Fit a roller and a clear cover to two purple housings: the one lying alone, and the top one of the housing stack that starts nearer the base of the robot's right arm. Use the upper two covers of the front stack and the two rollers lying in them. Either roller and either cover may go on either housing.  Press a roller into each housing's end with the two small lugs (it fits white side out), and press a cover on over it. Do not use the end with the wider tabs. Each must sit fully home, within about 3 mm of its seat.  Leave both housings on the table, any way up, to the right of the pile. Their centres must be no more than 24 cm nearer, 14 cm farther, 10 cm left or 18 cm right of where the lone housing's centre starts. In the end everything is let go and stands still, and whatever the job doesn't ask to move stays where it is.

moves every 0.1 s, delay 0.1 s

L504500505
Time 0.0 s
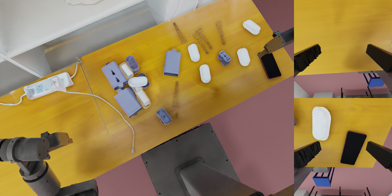C578 R645698347499600499590502544097e675681303 L407697237501600498593499537096e424681192

L508499510499499499500
L517497520497497498500
L524497530496497497500
L532496538496497496500
L537494542495496496500
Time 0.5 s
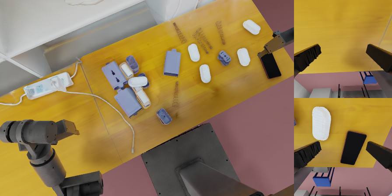C578 R645698347499600499590502544097e675681303 L418696250506600492591498542096e431676203

L540494542494495496500
L541494540494495496500
L543494538494496496500e521477532
L545494536494496497500e521476530
L546494532494495497500
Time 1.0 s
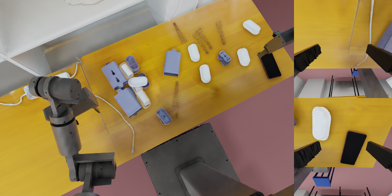C578 R645698347499600499590502544097e675681303 L441694271514597481586497551096e445665222

L549493530493495496500
L551493527493496496500
L552493524494496497500
L546494520494496498500
L540495517494497498500
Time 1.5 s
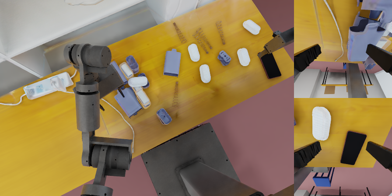C578 R645698347499600499590502544097e675681303 L467691285522593470581500559096e458651234

L527496511497498498500
L516496506498499499500
L508499503
L502499501e496500500
Le495501499
